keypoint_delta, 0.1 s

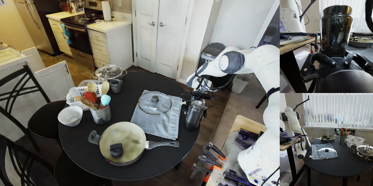R 334 738 608, -41 0 -91, -91 1 41, 89. Camera 830, -1 65 76, 100 1 0

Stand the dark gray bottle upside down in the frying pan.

R499496499500508502507506495
